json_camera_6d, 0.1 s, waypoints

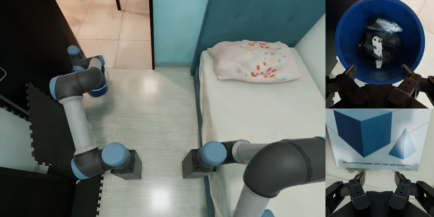R 418 718 761, -10 66 75, 45 70 -56, 59. L -685 -351 1403, -16 22 96, 88 -41 25, 85. Camera 1493, 2 -47 -88
{"right": {"position": [0.418, 0.718, 0.761], "rotation": [0.890, -0.277, 0.363, 0.446, 0.699, -0.558], "gripper": 0.059}, "left": {"position": [-0.685, -0.351, 1.403], "rotation": [-0.450, -0.884, 0.127, 0.878, -0.412, 0.245], "gripper": 0.085}}

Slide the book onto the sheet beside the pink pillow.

{"right": {"position": [0.447, 0.710, 0.766], "rotation": [0.890, -0.274, 0.364, 0.444, 0.698, -0.562], "gripper": 0.060}, "left": {"position": [-0.685, -0.351, 1.402], "rotation": [-0.454, -0.883, 0.123, 0.876, -0.417, 0.243], "gripper": 0.085}}
